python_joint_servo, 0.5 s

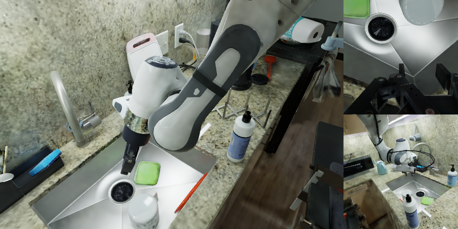R joints -13 50 21 -107 -11 170 -21, 679 129 263, 25 23 -94, -50 86 8, 50. Camera 369 401 795, 37 -66 -65, -87 -49 0
arm.servo_j([-0.227, 0.871, 0.369, -1.861, -0.199, 2.963, -0.365])
arm.gripper.move(0.050)

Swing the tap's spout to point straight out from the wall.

arm.servo_j([-0.303, 0.860, 0.465, -1.905, -0.382, 3.074, -0.646])
